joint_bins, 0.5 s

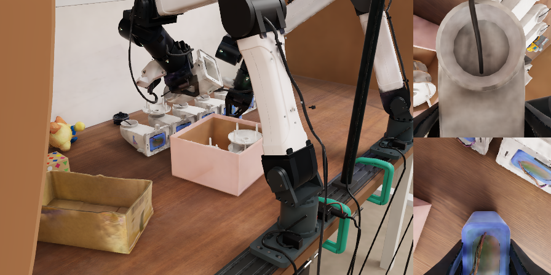R joints 25 113 75 -32 -2 -6, 390 -61 65, 31 18 -93, 51 -86 0, 37. L joints -6 110 96 -66 43 -53, 385 96 201, 7 -70 -71, 67 -49 55, 63. Camera -289 807 480, 61 -69 -40, -75 -66 -1

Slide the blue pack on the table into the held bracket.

128 105 130 120 129 132 0 128 128 128 128 128 128 59
